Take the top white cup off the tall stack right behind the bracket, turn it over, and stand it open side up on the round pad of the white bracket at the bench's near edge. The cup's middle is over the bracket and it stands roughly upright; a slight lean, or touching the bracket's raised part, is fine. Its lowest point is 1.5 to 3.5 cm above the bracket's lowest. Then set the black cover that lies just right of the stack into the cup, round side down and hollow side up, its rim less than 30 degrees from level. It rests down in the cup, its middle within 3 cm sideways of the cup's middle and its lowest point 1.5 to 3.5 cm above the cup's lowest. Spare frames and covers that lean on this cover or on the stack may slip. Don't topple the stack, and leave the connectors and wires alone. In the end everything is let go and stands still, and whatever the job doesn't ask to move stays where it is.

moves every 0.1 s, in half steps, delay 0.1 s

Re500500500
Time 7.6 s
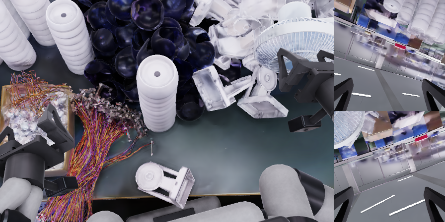C569 R561642333474535590407467486089e617689256 L438645303482538591412534468089e425690207

R500496502e501500504
R500494506501500504500e500500508
R503490511500498506500e501500513
R506486516500500508500e500500516
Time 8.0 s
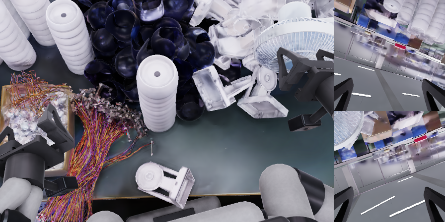C569 R561642335472536589407465485089e617689258 L438645303482538591412534468089e425690207

R505486520499498510500e501500521
R507482522499498512500e500500525
R508478527499498514500e499500529
R507476529499498514500e500498531
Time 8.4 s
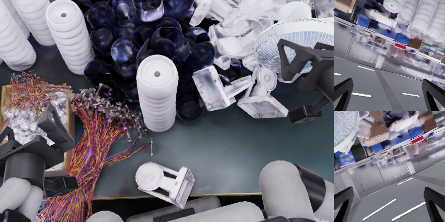C569 R561641339467537587411458484089e617689262 L438645303482538591412534468089e425690207

R506478533499498514500e500498533
R504478534498498516500e497498536
R499476535496496517500e497496538
R497474536496494517500e498492543
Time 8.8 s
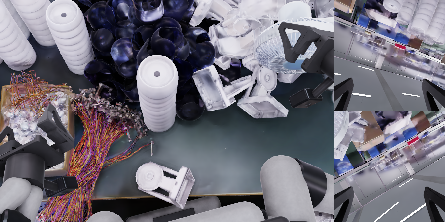C569 R560639348458538583418446483089e616689270 L438645303482538591412534468089e425690207

R492476539494494515500e497490545
R486476540494494515500e495488546
R482476539495494513500e495486546
R476478539493492513500e492484548
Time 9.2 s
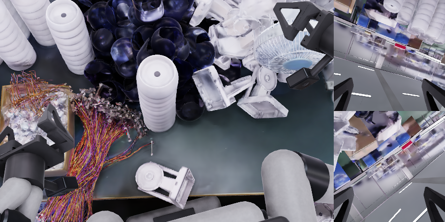C569 R556638355450539577424438482089e615687278 L438645303482538591412534468089e425690207

R468478537491490512500e490480549
R462478536491490510500e490476549
R457478532492490508500e488474547
R450482529490490508500e486472546
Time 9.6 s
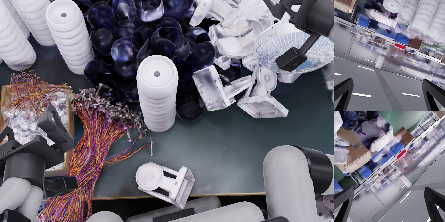C569 R547637363440542568430431481089e613683288 L438645303482538591412534468089e425690207

R443482523490488506500e484468546
R437484519491488502500e484464546
R433486514490488499500e483460543
R428490509490486498500e481458541
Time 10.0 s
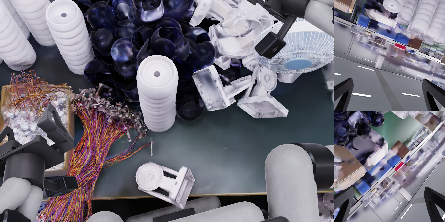C569 R532638366433548556433428482089e610676297 L438645303482538591412534468089e425690207

R427494502491488496500e480458538
R426498498491488494500e479456534
R426502492492488490500e478454531
R427508488493490488500e479452528
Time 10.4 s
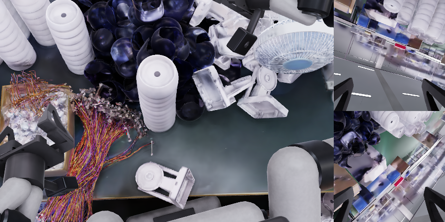C569 R516642366430557543431430481089e606668304 L438645303482538591412534468089e425690207

R431512480493490486500e478452523
R435516480494490484500e478452521
R440522477494492482500e477452517
R447526474497494481500e478452513
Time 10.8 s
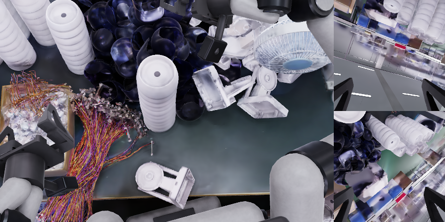C569 R501649360434568532425437480089e602659308 L438645303482538591412534468089e425690207

R453530474497494481500e479454509
R461532476497496479500e480454507
R467534475499496479500e481456503
R473534475501496480500e484458500
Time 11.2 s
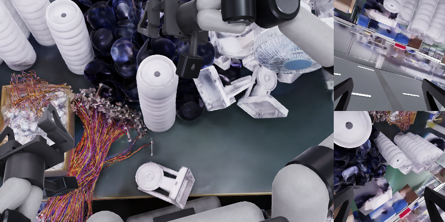C569 R493659353444579525417449478089e598651310 L438645303482538591412534468089e425690207

R479536478501498480500e484460498
R484536482502500482500e484462498
R490532483502500482500e486466497
R496530484502500482500e487468495
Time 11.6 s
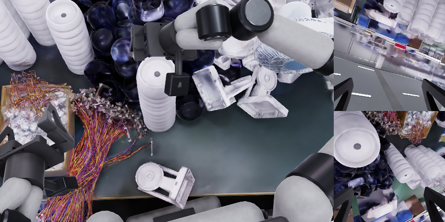C569 R489671346458588522410462477089e594643309 L438645303482538591412534468089e425690207

R499528487504500484500e489472495
R502526492503500486500e491474494
R503522495503502488500e491478494
R502514499505502489500e493480496
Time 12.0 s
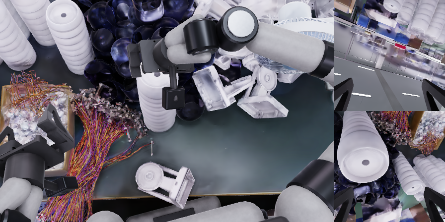C569 R490678343467592521407472476089e592639308 L438645303482538591412534468089e425690207

R502508499504500491500e493484496
R502506500503502495500e497488497
R503502505e499492498
R502496507e500496498
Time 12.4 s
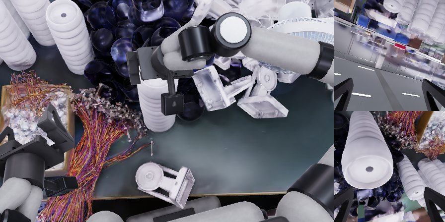C569 R490680342470593521406475476089e592637308 L438645303482538591412534468089e425690207

R500492506
R499492506
R499494504
R500492506
R499494504
hold
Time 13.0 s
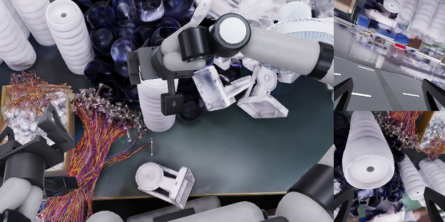C569 R490680343470593522406476476089e592637308 L438645303482538591412534468089e425690207

hold
hold
hold
R492514506500500500460 L503504503498502493460
R487526511500500500460 L506510508495504488460
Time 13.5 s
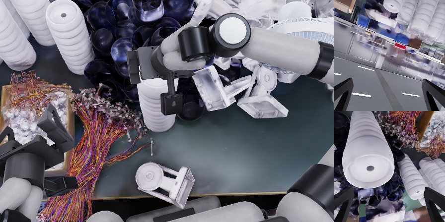C569 R490680344471592524406476476065e590639309 L439645304483539591412536469064e425690207

R477542517500500500460 L510514511492508482460
R471556517498498500467 L511518513489510477475
R469556515496498501483 L513518514490510475490
R472550512 L513520514489510477500e492498508
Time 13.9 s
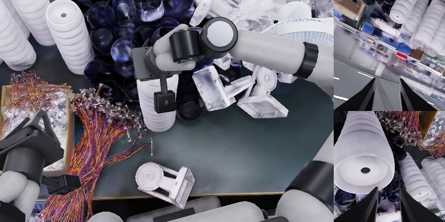C569 R485690348471593524406477476021e587643313 L441650306496547588417547471028e424689208

R479540509 L515518514489512477500e492498508
R486532505 L513514514491510477500
R491524504 L513514514492510475500
R493520502 L513518514490510475500
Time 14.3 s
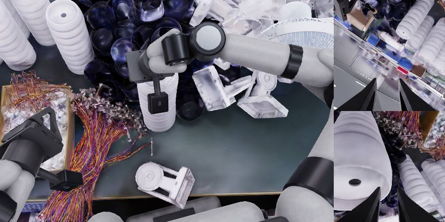C569 R483695349471593524406477476021e584647315 L443653309509552585422557473028e423688209

R494514500500500502479 L513516514490510475500
R496508499500500502479 L515516514490510475500
R497504497498500501492 L515518514490510475500
R497504497 L515516514489512477500
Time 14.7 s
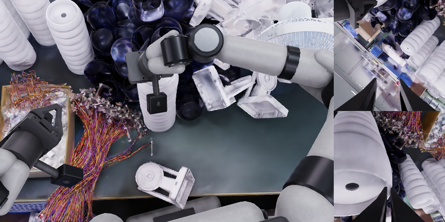C569 R483696350471592525406477476004e584648315 L446656311523555580431567474028e422687209

R497504495 L513516514489510477500
R499504498 L513516514490510475500
R499486498 L515516514490510475500
R499468498 L513516514490510475500
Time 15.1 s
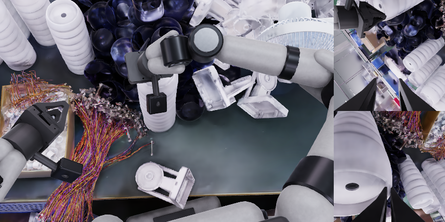C569 R482695349470593523406475477004e584646315 L449660314540555573442577473028e420685211

R500444498500500502496 L513516514490510475500
R501424502501500502496 L513516514489510477500
R503448503 L508508508495506486500
R507466504495504513496 L510508509496506484500
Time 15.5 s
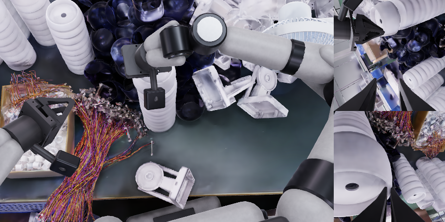C569 R481684349467592523407472476004e585644314 L451663317550553568451582472028e419684212

R508466500487506526496 L512514511491510479500
R510464502485508533496 L513520514487512476500
R505470497485506533496 L514514512491510477500
R503478497486506532496 L516514512492510475500e492502516
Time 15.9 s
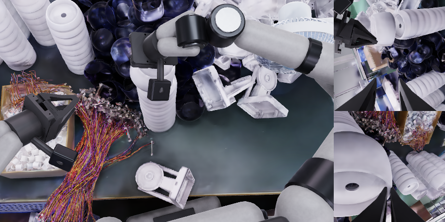C569 R482678349449585515414451484004e590644311 L453666319562549561462587469028e417683214

R505482497486508532496 L514516512490512475500e489500518
R503478497485506533496 L516508512493512478500
R505480497485506533496 L516504510493510478500
R505484497483506533496 L513512514489510477500
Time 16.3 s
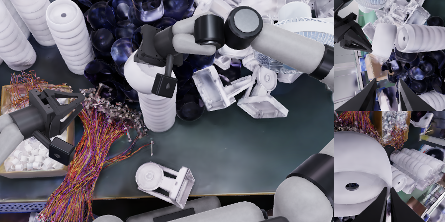C569 R482674349429570509430429496004e597647308 L456670322576540551477590464028e415681218

R505484495483506533496 L513512514491510477500
R505482497485508533496 L513514514491510477500
R505482497486508532496 L514514512491512477500
R503482497486506532496 L513516514489512477500
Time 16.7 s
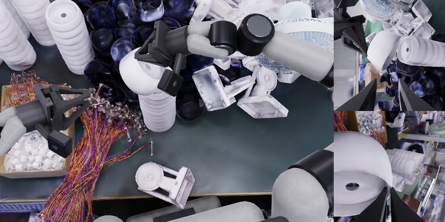C569 R482671348416554506447416507004e601650305 L458673324584531544487591460028e413677222

R503482497485506533496 L513516514489510477500
R503482495485506533496 L514514512489510477500
R503482495485506533496 L513514514489510477500
R503482497485506533496 L513516516489510477500
